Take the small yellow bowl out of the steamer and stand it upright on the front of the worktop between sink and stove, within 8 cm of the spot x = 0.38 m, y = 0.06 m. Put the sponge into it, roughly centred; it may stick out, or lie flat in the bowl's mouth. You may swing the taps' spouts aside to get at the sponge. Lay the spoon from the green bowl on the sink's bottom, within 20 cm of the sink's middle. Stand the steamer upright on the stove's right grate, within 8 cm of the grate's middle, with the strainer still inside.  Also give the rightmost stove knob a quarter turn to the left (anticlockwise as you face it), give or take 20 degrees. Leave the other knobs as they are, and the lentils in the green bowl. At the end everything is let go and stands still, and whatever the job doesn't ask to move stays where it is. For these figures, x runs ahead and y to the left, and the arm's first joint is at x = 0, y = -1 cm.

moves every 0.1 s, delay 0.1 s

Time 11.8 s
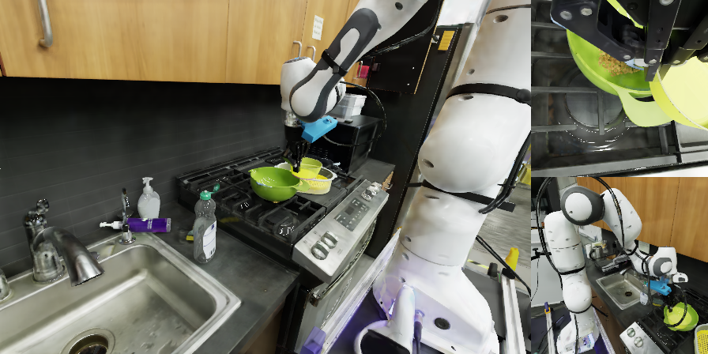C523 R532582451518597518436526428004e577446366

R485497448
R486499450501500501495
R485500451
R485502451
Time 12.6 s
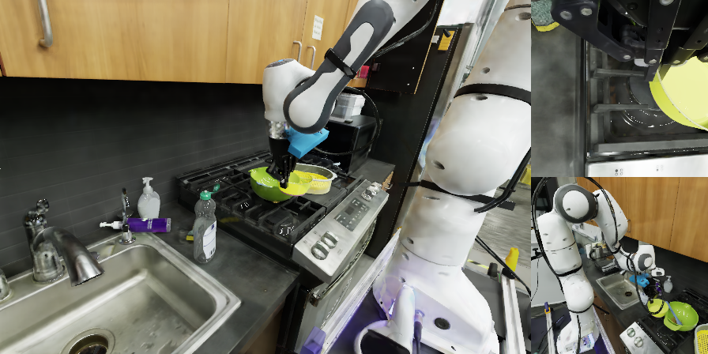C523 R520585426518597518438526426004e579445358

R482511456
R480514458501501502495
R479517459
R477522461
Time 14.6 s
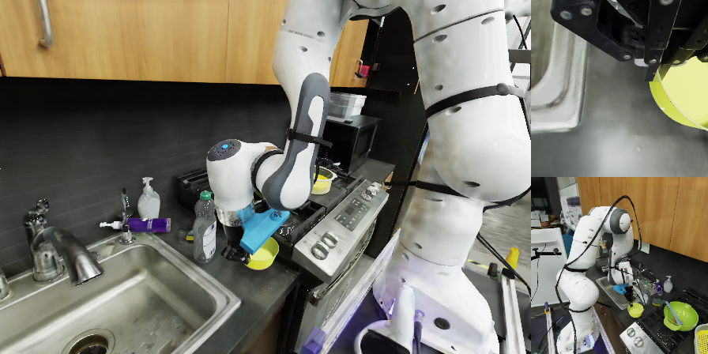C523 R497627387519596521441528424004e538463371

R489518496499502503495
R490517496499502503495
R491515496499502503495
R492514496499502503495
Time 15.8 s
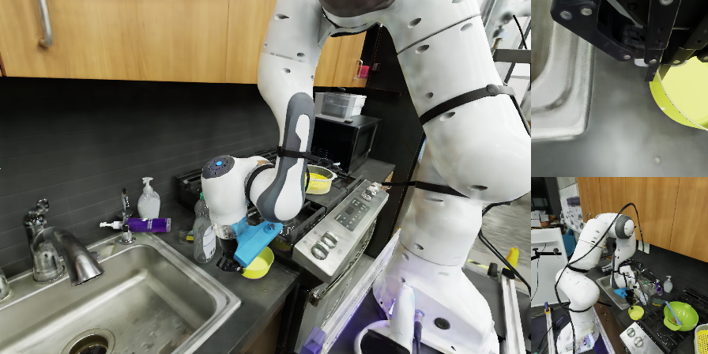C523 R495636388519596522441529425004e531470373

R495503495498502503495
R495503495498502502495
R497503495
R498503496
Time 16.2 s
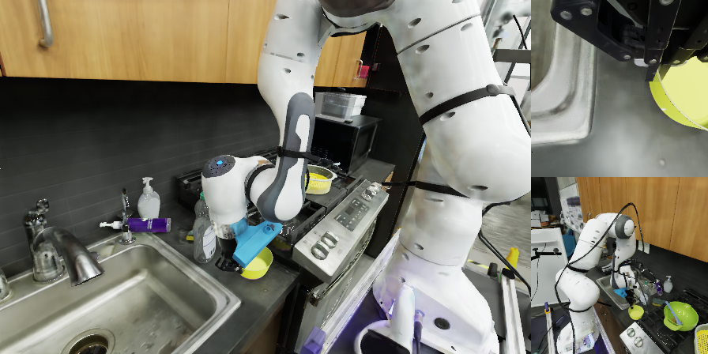C523 R494636388517596521440527425004e531470373

R499503497
R500503497
R500503497
R500503497
R500503497
R500503497
R500503497
R500503497
R500503497
R500503497
R500503497499500500529
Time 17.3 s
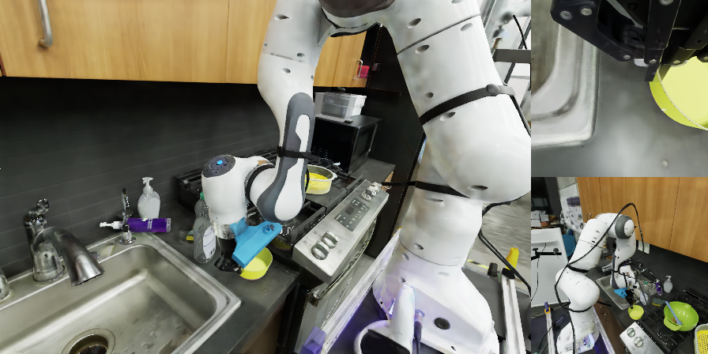C523 R493636388517596521439527425005e531470373

R500503497499500500529
R501503498499500500528
R502500501500500499519
R500496503501500500510
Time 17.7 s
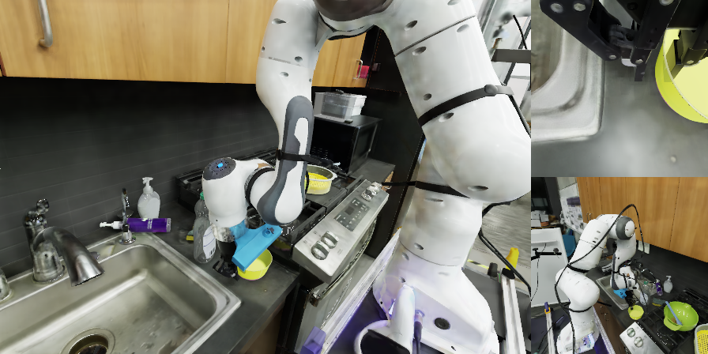C523 R493638386517597519439525425028e530471373

R500494504
R501493503
R502494503
R502494503
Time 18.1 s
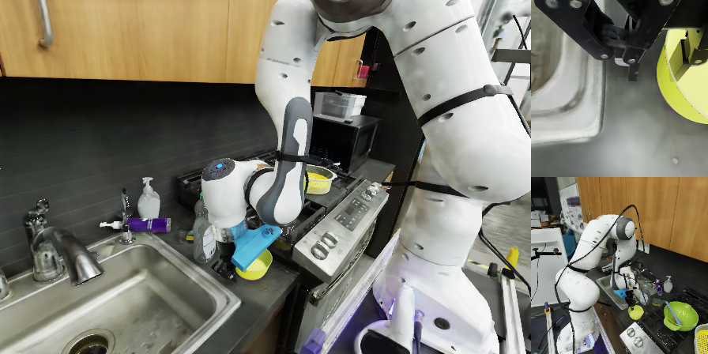C523 R493638386516597519439525425034e529472374

R502494503
R503495502
R504496502
R505497501
R502479497
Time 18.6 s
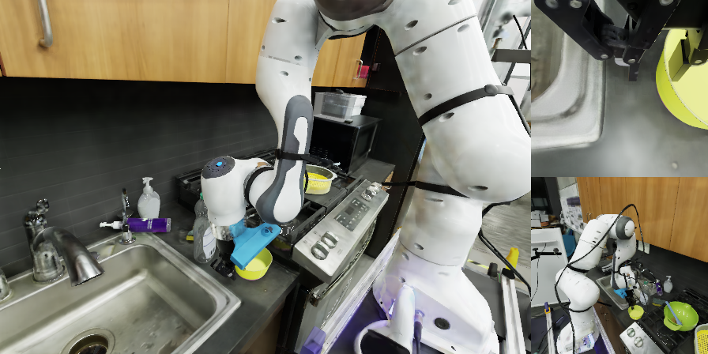C523 R492637387516597519439525425034e530470373

R498460493
R500446501499505500500
R505438511497510501500
R514446523495515502500
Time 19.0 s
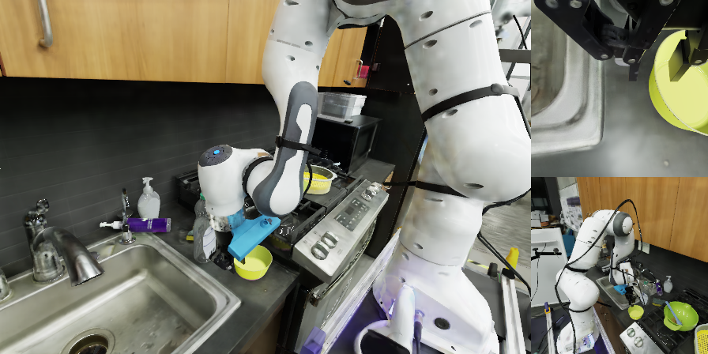C523 R491628386517597519435525428034e536465372

R521456531494518503500
R523465533493520503500
R522471532492521504500
R518473530492522504500
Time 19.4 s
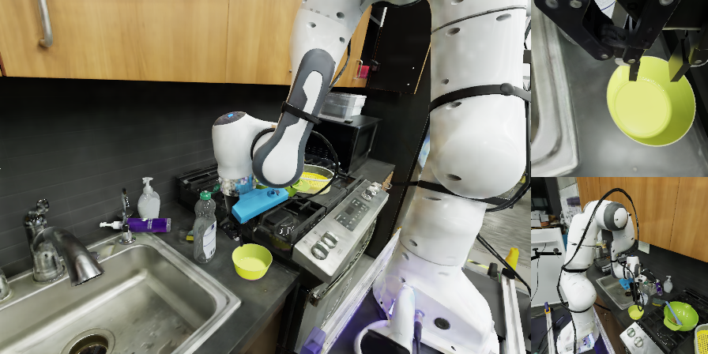C523 R496615396517598511421520442034e550456372

R515474529492523504500
R512474528492524505505
R510474528492524505505
R509475528493524505506
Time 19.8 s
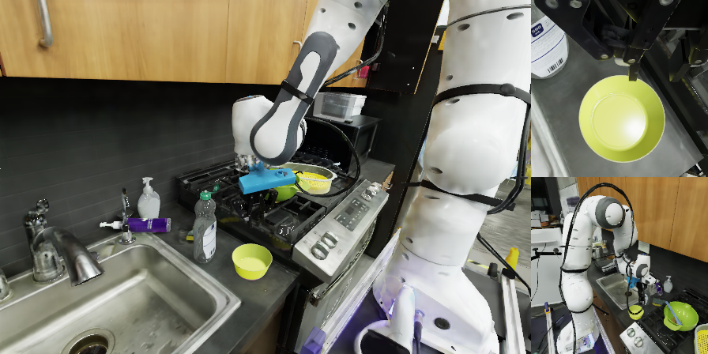C523 R502607407514599499407513464036e558452372

R507475528493524505500
R504475529492524505500
R502475531492524505500
R500475534492524505500
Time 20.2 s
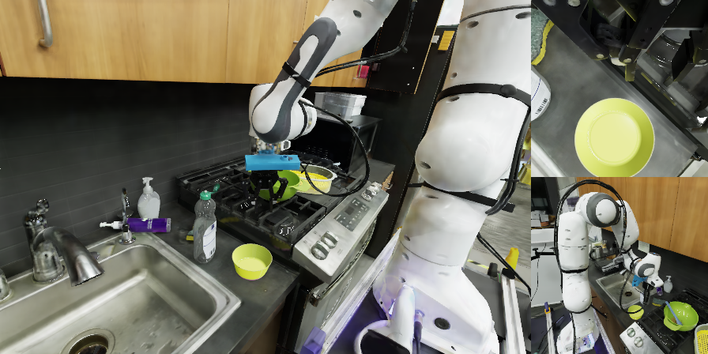C523 R506601414509599491401507487040e564450371

R500476536492525505500
R499476537492525506500
R498476537492525506500
R497477539492525506506
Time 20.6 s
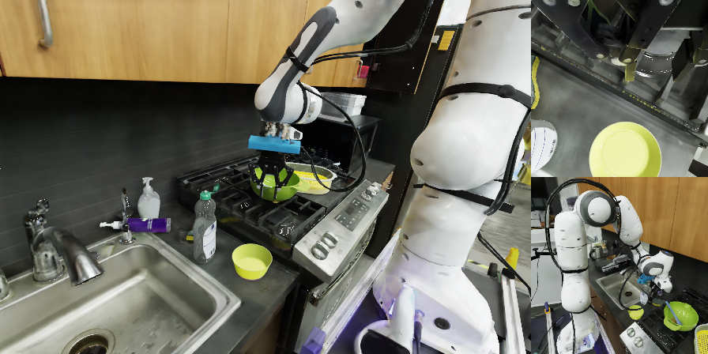C523 R509594423501598483401503514040e568449371

R497477541492526505505
R497481544492527505500
R497485548492527505500
R498495551492526505500
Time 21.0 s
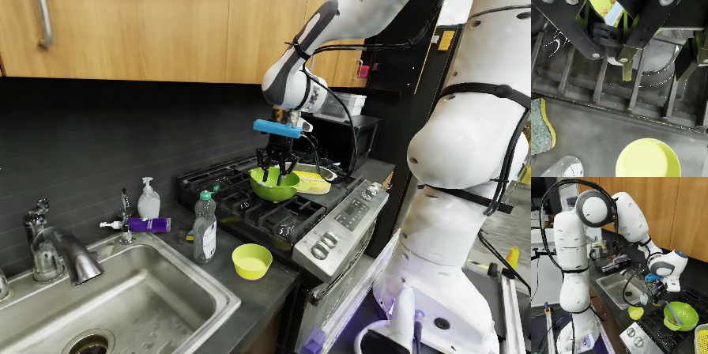C523 R511587435489597477409499542045e571449373

R498504552492524505500
R496510540493517503500
R495517537493514502500
R493519533494512502500
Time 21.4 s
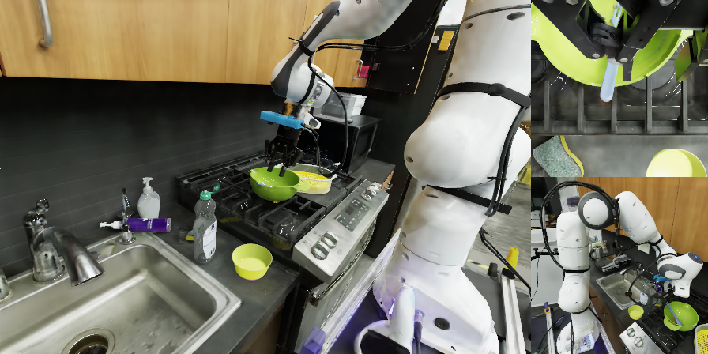C523 R514584446480595476420498560045e571450377

R492519533495511502500
R493517529496509502500
R494516527497506502500
R494515524497505501500
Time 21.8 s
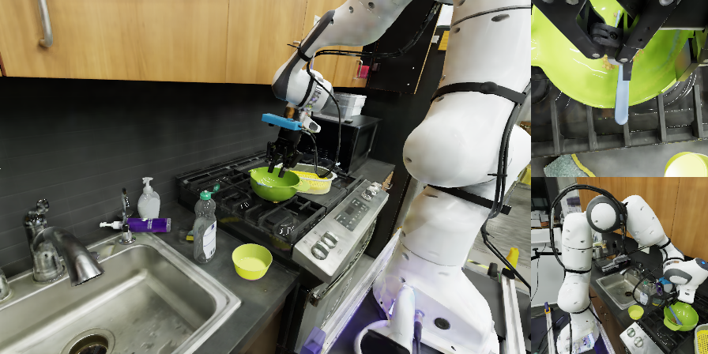C523 R514587452476594475426499568045e570453383

R494514522497503501500
R494514520498503501500
R494514519498503501500
R494514518498502501500
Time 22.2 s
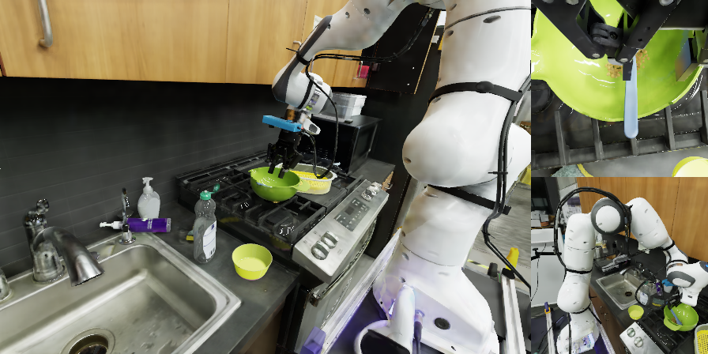C523 R515590456475593475428500570045e569455386

R494514519498502501500
R494512517
R494511515
R494509512
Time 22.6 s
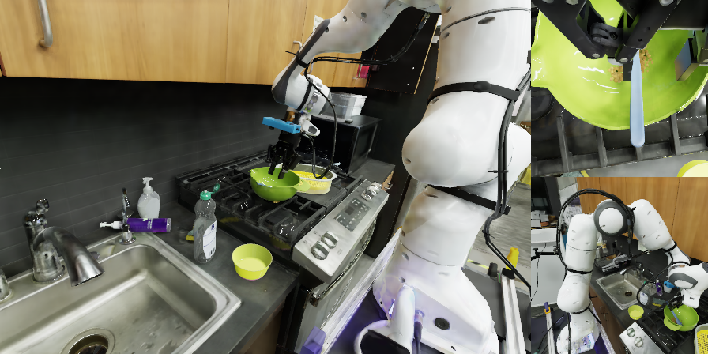C523 R515591458475593475429500571045e568456388

R494508511
R494507510
R494507510
R495507509
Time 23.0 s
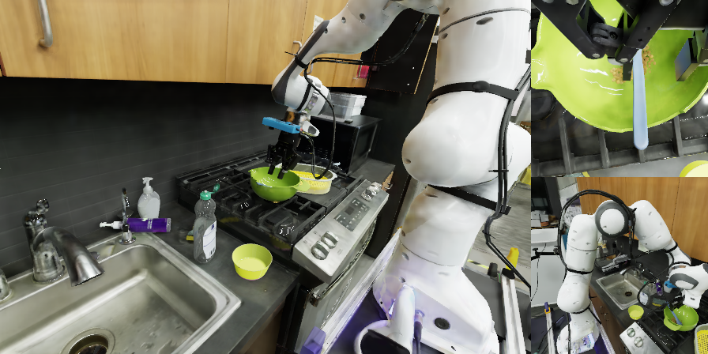C523 R515592459474593475430500571045e568457389

R496506506
R498504504
R499501501
hold
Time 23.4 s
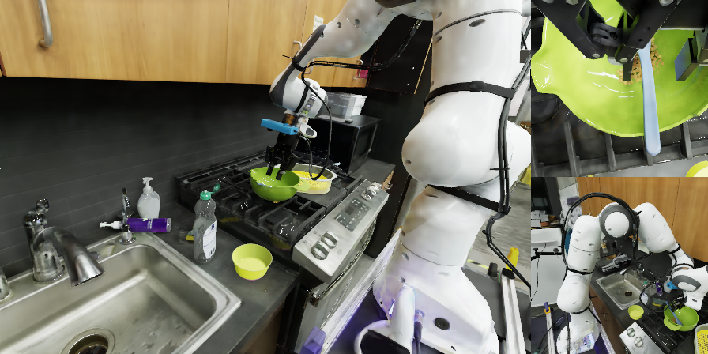C523 R513594461474593473430501572045e566459392

R501497499
R501497498
R501498498
R501498498
R501498498
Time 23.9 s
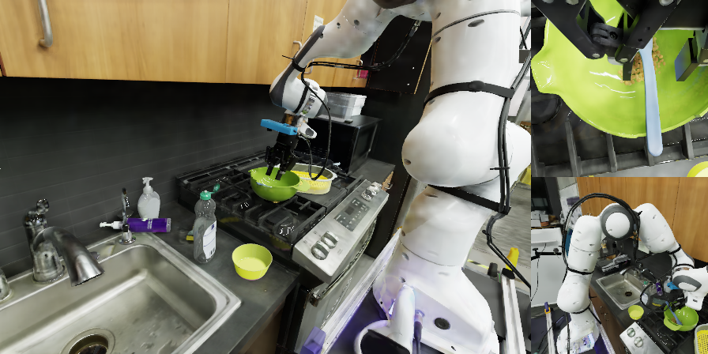C523 R513594462474593473430501571045e566459392

R501498498
R501498498
R501498498
R497507495
R493517492
R491524489
R489530489
R489531493
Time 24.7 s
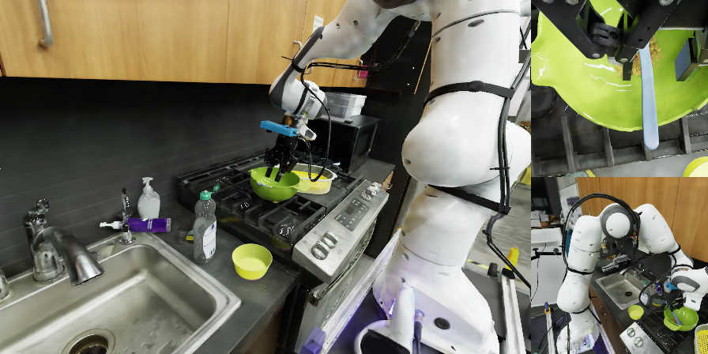C523 R512596459473592472430501571045e566459393

R490530496
R492526498
R494521500503501499500
R495516501503501499500
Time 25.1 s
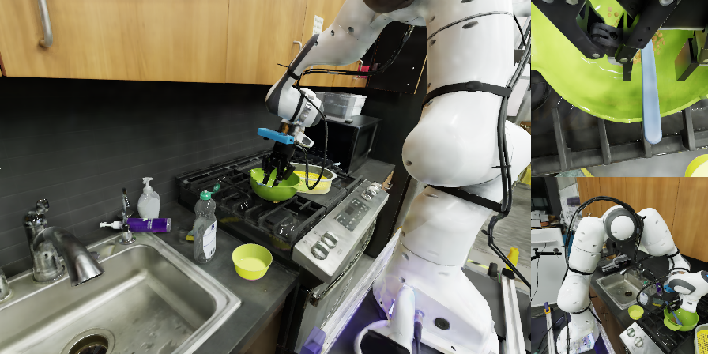C523 R510601457473592471430502571045e564461394

R496513502503501499500
R496511503503500500460
R496510503503500500460
R496509502502500499460
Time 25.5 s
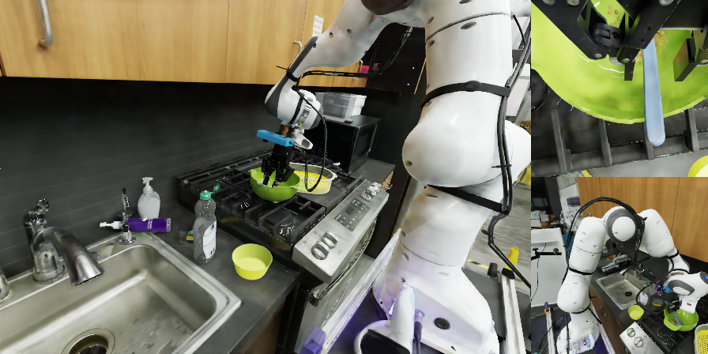C523 R510603457473592472430501571037e563462395

R497507501501500499467
R498504501501500499477
R500501501501501500485
R501501501500501500486
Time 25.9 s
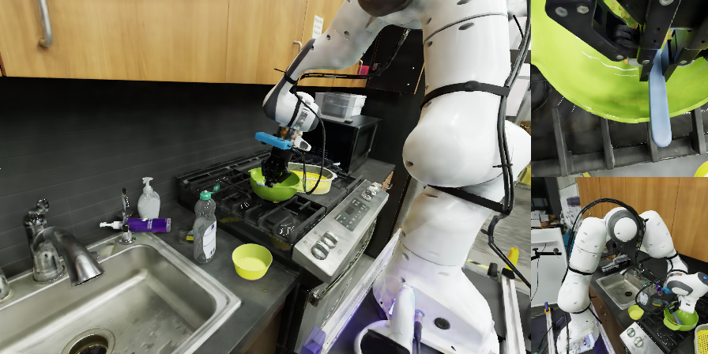C523 R509605457473593473430500571014e563463396

R501501500500501500486
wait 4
R501497499
R501493499
R501480497
R501467496
R500452490
R500440482
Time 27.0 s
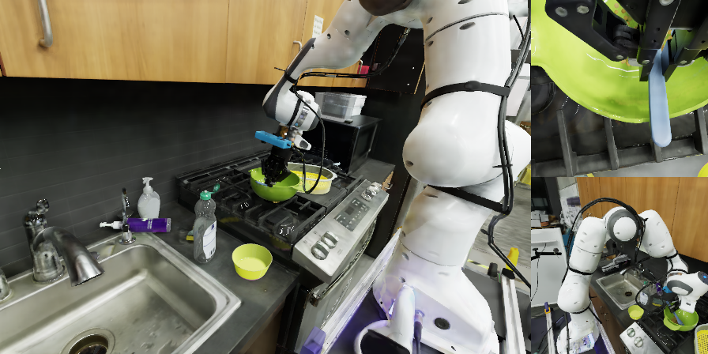C523 R509604458473593475431499572014e563462395

R501442477
R503448475498498498490
R505463479498498498490
R507476484498498498490
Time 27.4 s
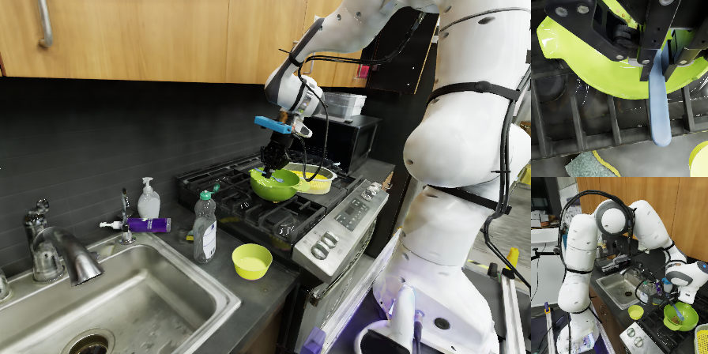C523 R506590455471592475431498573014e566456387

R508486488498498497490
R508490491498498497490
R507490492498499497490
R506489494498499498490
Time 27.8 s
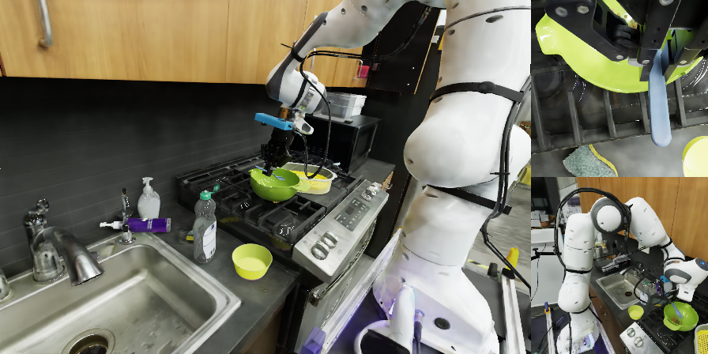C523 R507588453471593475431498572014e567454384

R505489495
R503491497
R502494498
R501498498
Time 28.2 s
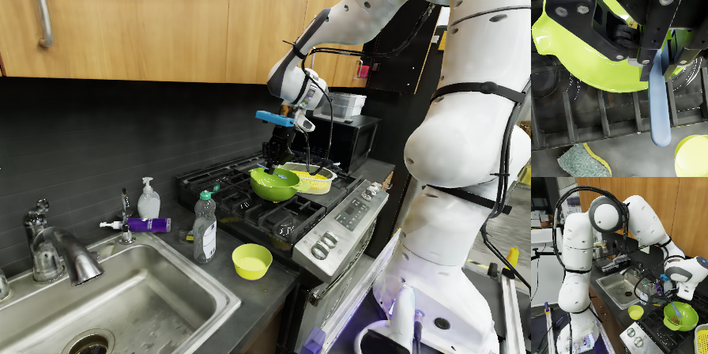C523 R508585452473593473430500572014e568454383

hold
R500503500
R500502501
R499502502
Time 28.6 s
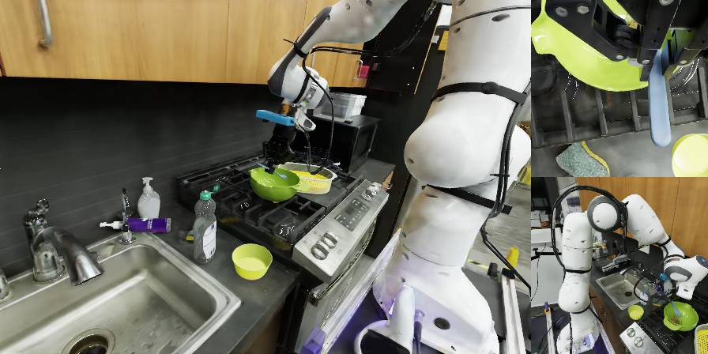C523 R508585451473592473430501572014e569453382

R499501502
R499501502
R499501502
R499501502
R499501502
R496495489
R493489476501499500490
R491485464502496500490
R490480455503493500490
R490480451504491500490
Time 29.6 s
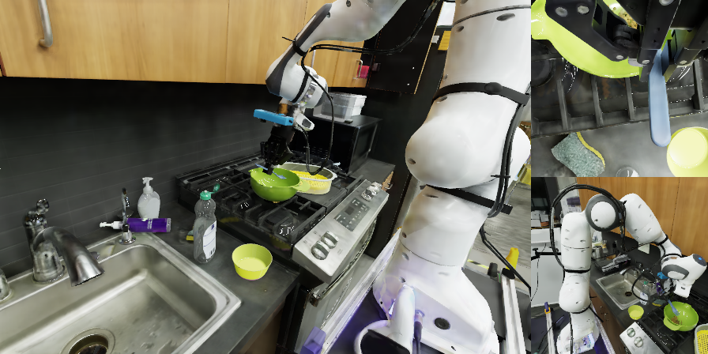C523 R506584445474592472428501570014e569452379

R492482450506489500490
R493486450506488500490
R493490451507487501490
R493495453508485501490
